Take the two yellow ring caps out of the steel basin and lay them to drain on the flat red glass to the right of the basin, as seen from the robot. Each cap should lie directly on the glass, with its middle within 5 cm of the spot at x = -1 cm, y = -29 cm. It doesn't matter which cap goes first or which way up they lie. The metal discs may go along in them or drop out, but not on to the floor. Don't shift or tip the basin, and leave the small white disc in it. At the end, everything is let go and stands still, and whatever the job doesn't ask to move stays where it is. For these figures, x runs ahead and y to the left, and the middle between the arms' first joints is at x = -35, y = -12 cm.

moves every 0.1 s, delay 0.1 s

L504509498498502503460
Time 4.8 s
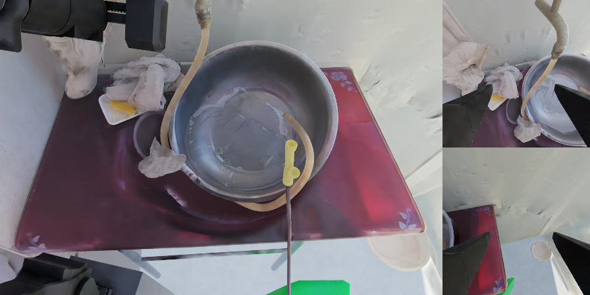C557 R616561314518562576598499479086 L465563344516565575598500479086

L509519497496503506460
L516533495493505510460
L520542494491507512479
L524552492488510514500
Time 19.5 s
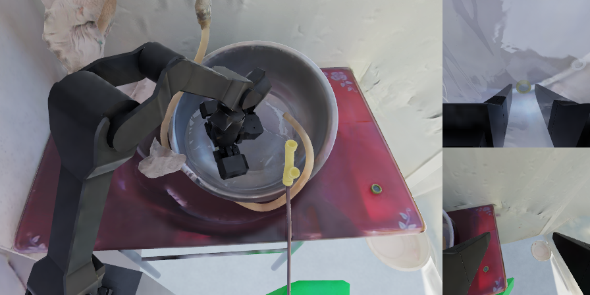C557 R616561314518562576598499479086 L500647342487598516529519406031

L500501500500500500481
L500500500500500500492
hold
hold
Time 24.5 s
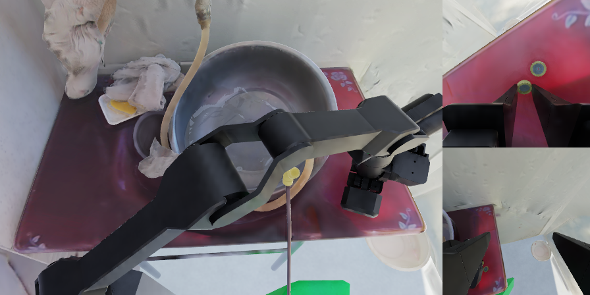C557 R616561314518562576598499479086 L578632317536592516465529411017

L500500500500501500516
L500500500500500500509
hold
hold
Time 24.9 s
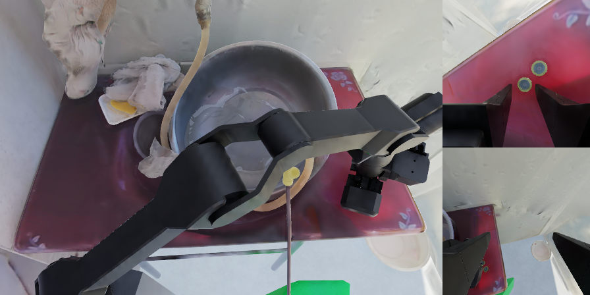C557 R616561314518562576598499479086 L578632318536592516466529411031

hold
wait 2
L499491500
L498483499
L494469497501500500540
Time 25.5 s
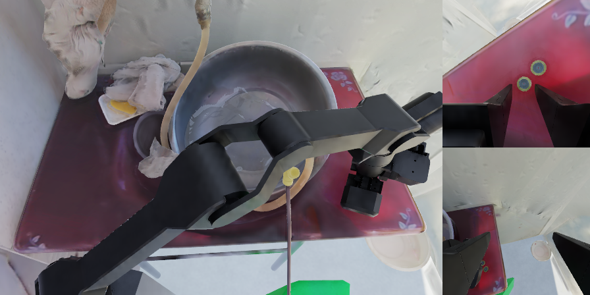C557 R616561314518562576598499479086 L578631318535592516465529411031

L489461495501500499540
L484460493500500499540
L482461492500500500519
L485469493500500500506
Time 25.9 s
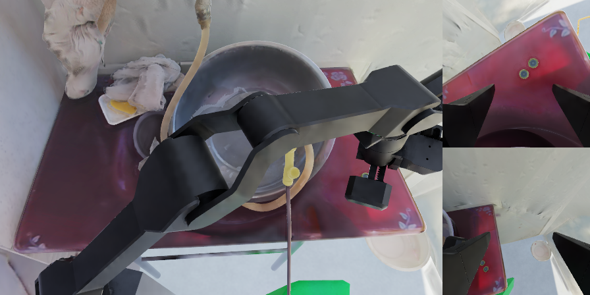C557 R616561314518562576598499479086 L573616315536592517465530411084

L489475495
L495488497
L498496499
hold
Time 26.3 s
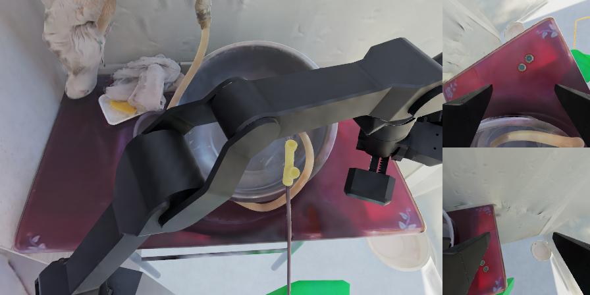C557 R616561314518562576598499479086 L570608314536592517466530411086

hold
hold
hold
hold
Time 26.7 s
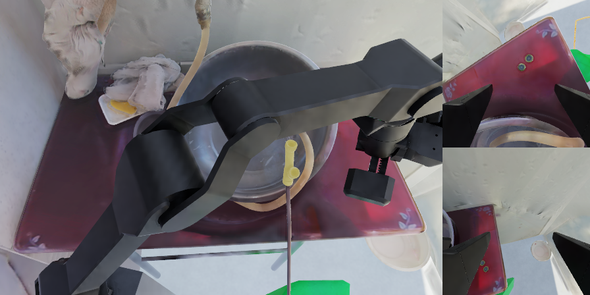C557 R616561314518562576598499479086 L569608314536592517466530411086

hold
hold
hold
hold
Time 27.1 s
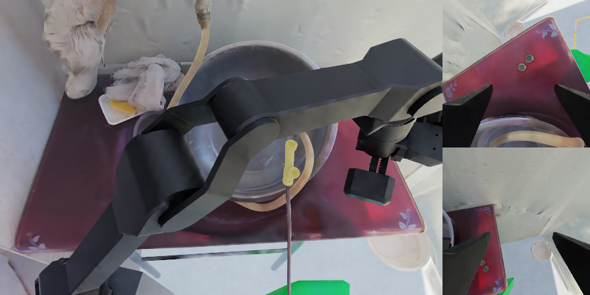C557 R616561314518562576598499479086 L569608314536592517466530411086

hold
hold
hold
hold
